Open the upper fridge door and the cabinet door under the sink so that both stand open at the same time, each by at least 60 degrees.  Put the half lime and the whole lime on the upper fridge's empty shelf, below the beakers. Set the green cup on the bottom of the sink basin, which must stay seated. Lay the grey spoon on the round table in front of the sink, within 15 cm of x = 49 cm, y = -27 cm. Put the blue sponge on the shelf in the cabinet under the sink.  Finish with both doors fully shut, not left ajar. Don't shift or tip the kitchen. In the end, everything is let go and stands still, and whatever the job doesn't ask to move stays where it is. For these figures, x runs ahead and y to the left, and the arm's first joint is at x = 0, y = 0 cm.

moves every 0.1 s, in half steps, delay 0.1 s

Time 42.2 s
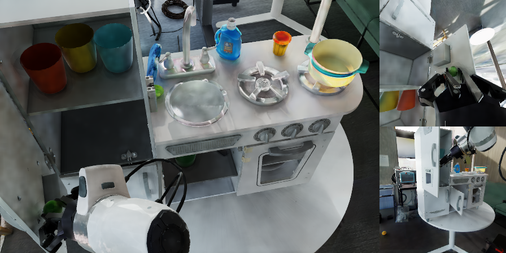C553 R429664327435563542446500416032e525612198

R493512492502522504490
R498512496501520502490
R501514497501518502490
R502512499501518502490
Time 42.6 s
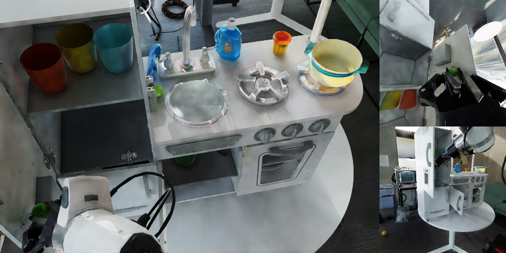C553 R426663326437562547439499421032e522612196

R504514500502514499490
R504516500502514499490
R504516503502514499490
R501516502502516499490
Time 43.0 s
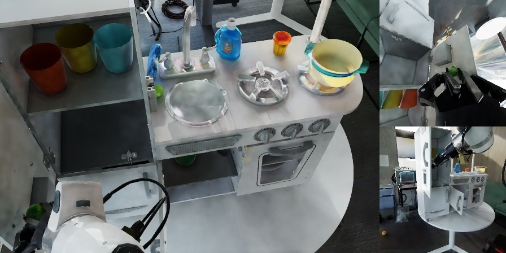C553 R424663325439562550435499424032e520612195

R505516502502512499490
R509516504502510499490
R515516506502508499490
R517516507502506499490
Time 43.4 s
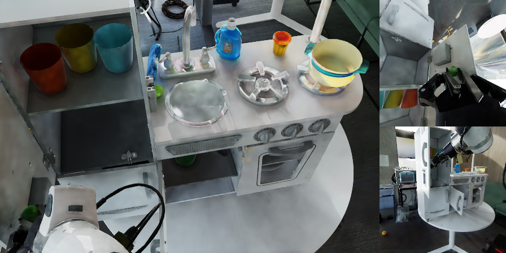C553 R422663325441562552433499426032e519613194

R515516506504506498490
R515516506504506498490
R513514502
R507510501
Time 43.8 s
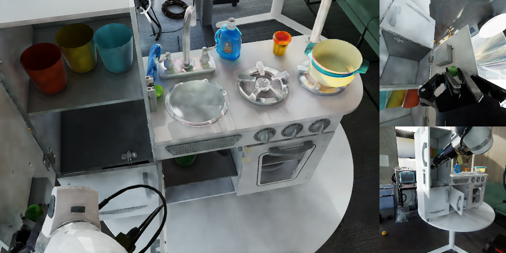C553 R424665326442562554432500427032e518613194

R504504500
hold
hold
hold
